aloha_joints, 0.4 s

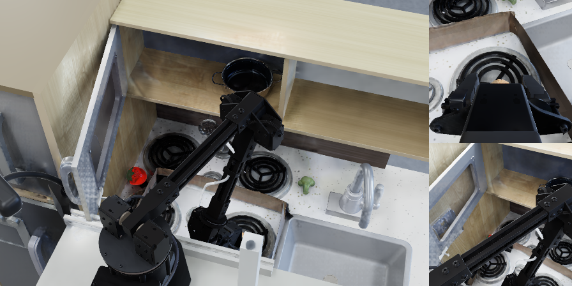R joints -23 85 35 -1 -80 0, 221 -101 48, 67 -31 -67, -40 -92 2, 48. Camera -365 -214 1084, 60 17 -78, 27 -96 0
[-0.404, 1.482, 0.619, -0.020, -1.401, -0.002, 0.85]

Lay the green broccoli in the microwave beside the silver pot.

[-0.402, 1.368, 0.702, -0.011, -1.353, 0.001, 0.85]
